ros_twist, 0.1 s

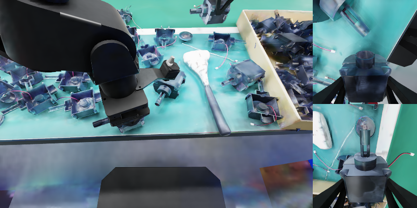R 680 -152 109, 0 0 -100, 99 14 0, 59. L 361 87 45, -2 1 -100, -93 -37 1, 59. Base. Camera 219 27 316, 51 -1 -86, 0 -100 0

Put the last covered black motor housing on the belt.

right_twist: {linear: {x: 0.000, y: 0.000, z: 0.000}, angular: {x: 0.00, y: 0.00, z: 0.00}}
right_gripper: {position: 0.018}
left_twist: {linear: {x: 0.001, y: 0.002, z: 0.088}, angular: {x: 0.00, y: 0.00, z: 0.00}}
left_gripper: {position: 0.018}
cmd_vel: {linear: {x: 0.000, y: 0.000}, angular: {z: 0.00}}
